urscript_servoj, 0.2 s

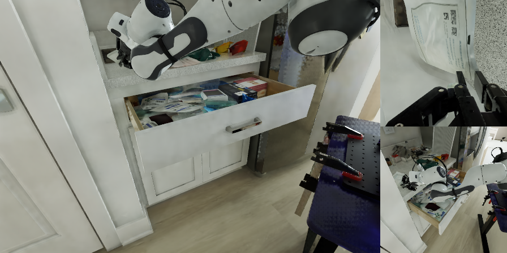R joints 36 78 -50 -53 34 173 -69, 952 162 59, 87 -12 -48, -47 11 -87, 18. Camera 236 605 194, 55 -66 -51, -79 -61 -6
servoj([0.6245, 1.3528, -0.8644, -0.9255, 0.5888, 3.0212, -1.2043])
rq_move(203)

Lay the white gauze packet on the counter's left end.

servoj([0.5706, 1.4362, -0.8998, -0.8175, 0.5685, 2.9694, -1.1587])
rq_move(255)
